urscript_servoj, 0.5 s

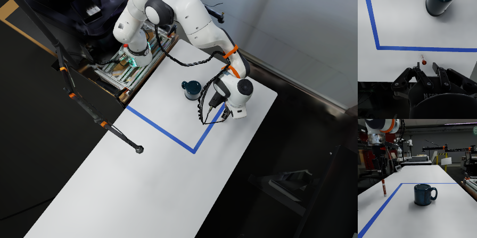R joints 11 31 -18 -103 12 131 -13, 648 -52 158, -2 1 -100, -2 100 1, 48. Camera 646 -521 1310, -16 24 -96, 82 57 0
servoj([0.1985, 0.5329, -0.3112, -1.7937, 0.2135, 2.2835, -0.2316])
rq_move(116)

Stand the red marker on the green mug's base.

servoj([0.1706, 0.6544, -0.2734, -1.7714, 0.2446, 2.3918, -0.2480])
